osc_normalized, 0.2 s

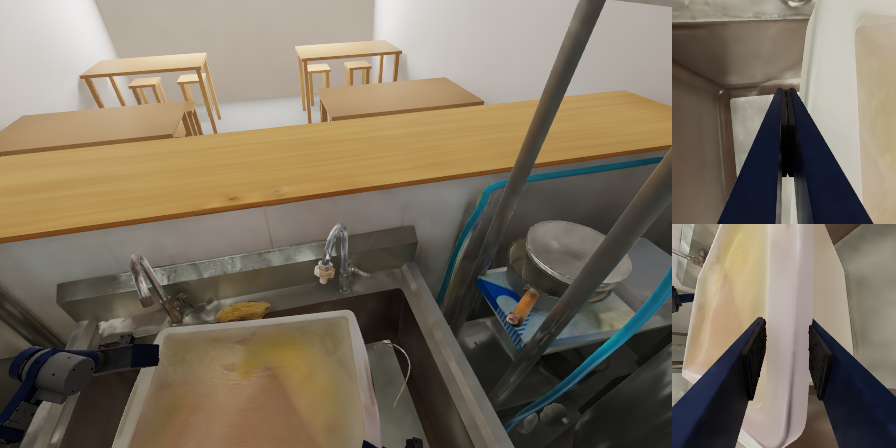R 303 -52 297, 50 66 -57, 8 -69 -72, 28. L 484 483 285, 47 -3 -88, 13 -99 10, 0. Base. Camera 114 -2 1032, 76 4 -65, 3 -100 -2

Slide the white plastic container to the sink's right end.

[0.012, -0.044, -0.003, 0.000, 0.004, 0.004, 0.64, 0.004, -0.038, -0.003, 0.001, 0.007, 0.009, 1.00, 0.000, 0.000, 0.000]
